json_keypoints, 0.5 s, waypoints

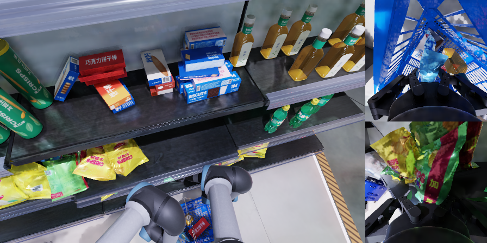R 586 -90 260, 49 72 -49, 55 -69 -47, 85. L 262 4 159, -38 -27 -88, 60 -80 -2, 57. Camera 159 -6 1631, 51 -15 -85, -28 -96 0
{"right": {"points": [527.1, -176.9, 318.6, 556.8, -54.2, 284.1, 614.5, -126.4, 235.2]}, "left": {"points": [307.6, 36.3, 265.3, 284.7, -26.4, 158.4, 238.5, 34.9, 160.0]}}

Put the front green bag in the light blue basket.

{"right": {"points": [500.3, -157.9, 342.0, 529.8, -35.0, 307.7, 588.1, -107.5, 258.9]}, "left": {"points": [308.0, 39.0, 297.0, 288.1, -27.5, 189.6, 235.4, 43.5, 191.9]}}
